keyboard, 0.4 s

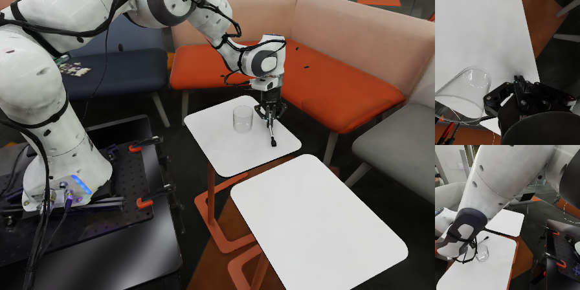R 180 689 810, 1 97 -22, 100 -1 2, 10. Camera 703, -4 70 71, 100 5 0

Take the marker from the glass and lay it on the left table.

> r1 x10
